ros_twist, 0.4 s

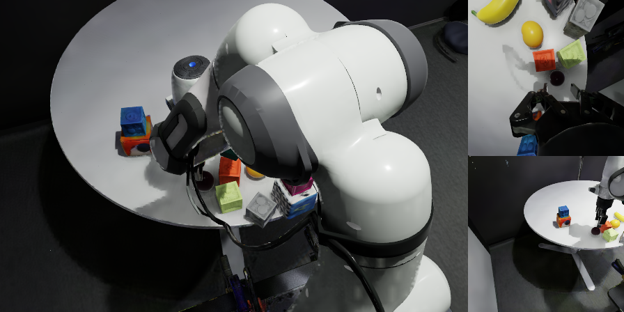R 485 85 89, 0 0 -100, -83 56 0, 63. Camera -75 213 1025, 50 -19 -84, -35 -94 0

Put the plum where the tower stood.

twist: {linear: {x: 0.001, y: 0.000, z: -0.002}, angular: {x: -0.01, y: 0.00, z: -0.01}}
gripper: {position: 0.079}
